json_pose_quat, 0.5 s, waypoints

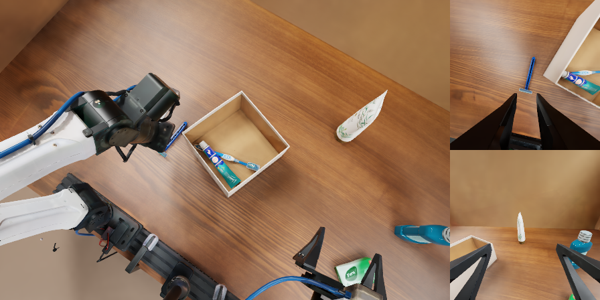R 241 -219 221, 99 14 2, 14 -99 -4, 100. L 237 230 121, 28 11 -95, 20 -98 -5, 34. Camera 146 -22 758, 22 15 -96, 56 -83 0
{"right": {"position": [0.241, -0.219, 0.221], "rotation": [0.063, -0.700, -0.037, -0.711], "gripper": 0.100}, "left": {"position": [0.237, 0.230, 0.121], "rotation": [0.040, -0.984, -0.094, -0.146], "gripper": 0.034}}

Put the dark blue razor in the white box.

{"right": {"position": [0.241, -0.219, 0.222]}, "left": {"position": [0.241, 0.245, 0.085], "rotation": [-0.012, -0.987, 0.081, -0.137]}}
